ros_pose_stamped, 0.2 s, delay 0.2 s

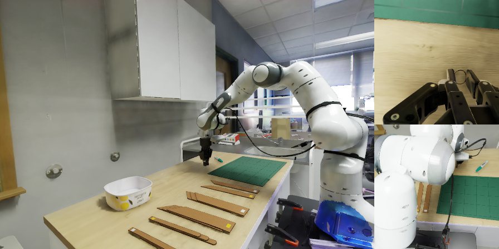R 638 -171 31, -1 3 -100, -1 100 3, 18. Camera 49 797 362, 60 -80 -7, -80 -60 -4
pose: {position: {x: 0.6377, y: -0.1707, z: 0.0312}, orientation: {x: 0.005, y: -1.000, z: -0.015, w: 0.004}}
gripper: {position: 0.0180}

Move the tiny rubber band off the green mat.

pose: {position: {x: 0.6475, y: -0.1701, z: 0.0153}, orientation: {x: 0.000, y: -1.000, z: -0.002, w: 0.001}}
gripper: {position: 0.0000}
